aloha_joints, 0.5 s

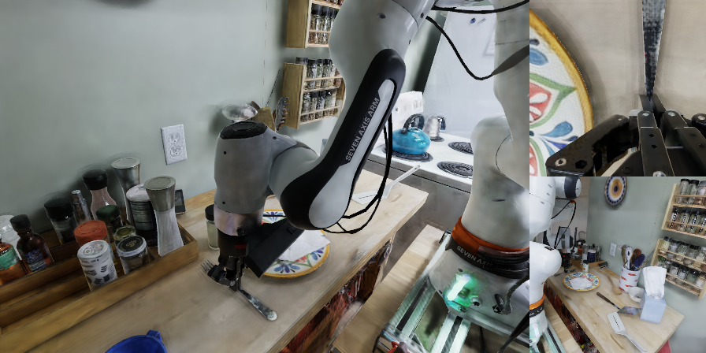R joints 36 19 12 -135 -19 157 55, 334 399 20, 6 1 -100, -16 99 0, 6. Camera 27 631 472, 63 -63 -45, -69 -72 4
[0.631, 0.333, 0.217, -2.358, -0.328, 2.739, 0.956, 0.06]

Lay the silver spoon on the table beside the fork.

[0.620, 0.305, 0.230, -2.367, -0.309, 2.720, 0.940, 0.28]
